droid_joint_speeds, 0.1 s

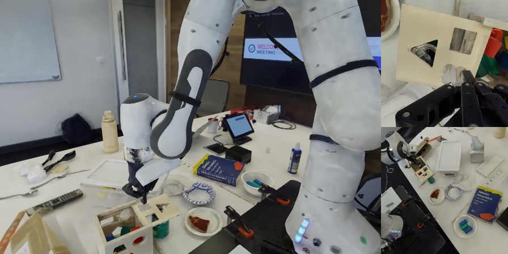R joints 24 25 6 -136 -26 161 49, 421 264 181, 6 -6 -100, -7 100 -7, 0. Camera -111 556 653, 69 -63 -34, -67 -75 3

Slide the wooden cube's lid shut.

[-0.08, 0.05, 0.05, 0.01, 0.16, 0.01, 0.11, 1.00]
